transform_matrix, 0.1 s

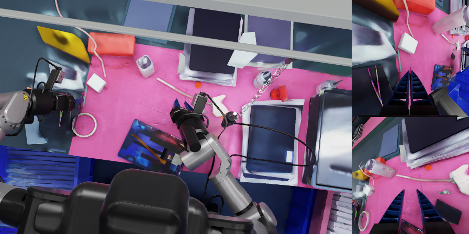R 388 -55 81, 63 29 -72, -7 -90 -43, 33. L 343 313 70, 25 -52 -81, -5 -85 53, 4. Camera 152 -68 1417, 14 2 -99, 15 -99 0
right matrix: 0.775 -0.070 0.628 0.388 -0.320 -0.901 0.294 -0.055 0.545 -0.429 -0.720 0.081; gripper: 0.033
left matrix: 0.966 -0.052 0.254 0.343 0.092 -0.848 -0.523 0.313 0.243 0.528 -0.814 0.070; gripper: 0.004

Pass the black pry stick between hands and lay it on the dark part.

right matrix: 0.769 -0.056 0.637 0.394 -0.290 -0.918 0.269 -0.059 0.570 -0.391 -0.723 0.076
left matrix: 0.965 -0.039 0.261 0.342 0.106 -0.848 -0.520 0.326 0.241 0.529 -0.814 0.068; gripper: 0.000
